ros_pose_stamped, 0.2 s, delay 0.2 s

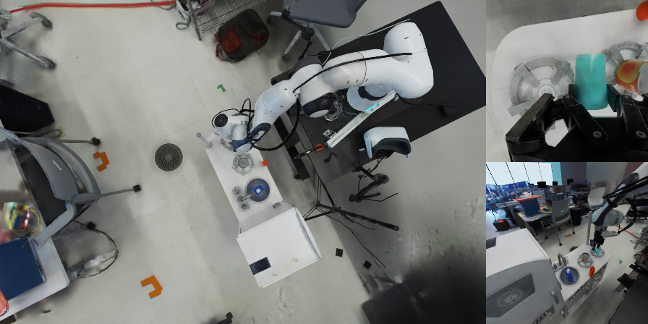R 629 -65 91, -10 24 -97, 14 97 22, 46. Camera 683 155 1511, -3 -8 -100, -92 40 0
pose: {position: {x: 0.6290, y: -0.0652, z: 0.0908}, orientation: {x: -0.064, y: -0.989, z: -0.115, w: 0.059}}
gripper: {position: 0.0465}

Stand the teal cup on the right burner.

pose: {position: {x: 0.6233, y: -0.0666, z: 0.1217}, orientation: {x: -0.051, y: -0.989, z: -0.127, w: 0.064}}
gripper: {position: 0.0069}
